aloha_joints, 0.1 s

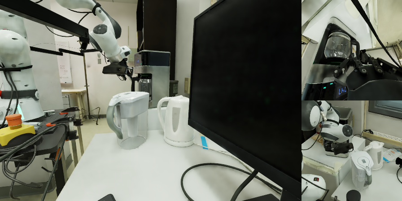R joints 17 -2 -17 -144 84 146 -123, 531 81 194, 45 57 -69, -79 61 -1, 38. Camera 364 -817 221, 34 92 -19, 94 -34 0
[0.300, -0.034, -0.297, -2.514, 1.460, 2.546, -2.140, 0.43]

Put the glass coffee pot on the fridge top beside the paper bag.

[0.305, 0.026, -0.298, -2.466, 1.489, 2.505, -2.169, 0.43]
